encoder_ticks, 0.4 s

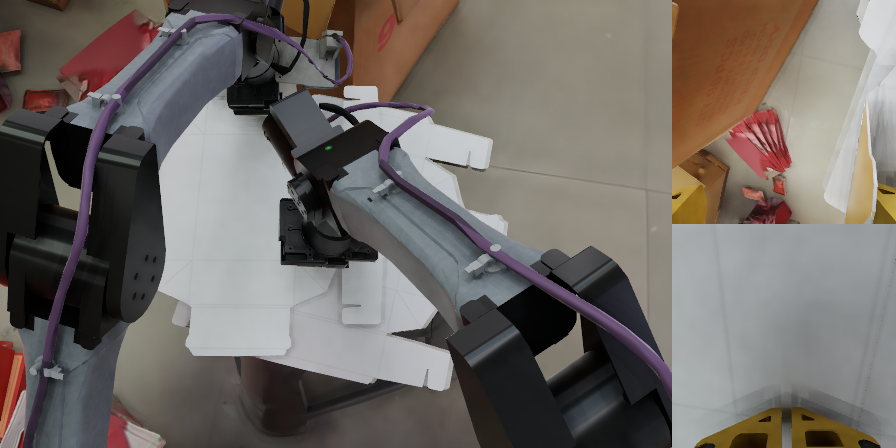R joints 38 126 91 -50 -8 31, 328 52 16, -2 17 -99, 11 -98 -17, 0. L joints -10 140 113 -38 -7 75, 562 147 24, 43 4 -90, -90 -9 -43, 63. Camera 118 7 700, 34 4 -94, 10 -99 0
2476,3484,3085,1481,1952,2405,0,1930,3645,3336,1612,1973,2903,63

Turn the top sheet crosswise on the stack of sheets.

2478,3494,3081,1502,1935,2405,0,1947,3687,3424,1620,1955,2918,64
